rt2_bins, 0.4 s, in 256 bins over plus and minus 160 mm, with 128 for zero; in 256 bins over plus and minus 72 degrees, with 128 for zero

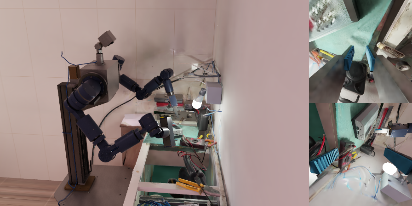R 490 -227 122, 28 87 -39, -20 46 87, 92. L 500 114 84, 32 -16 -93, -13 97 -21, 25. Camera 526 -1714 845, -10 93 -34, 99 10 0

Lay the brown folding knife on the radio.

0 128 128 128 128 128 128 0 146 153 112 131 142 173 185
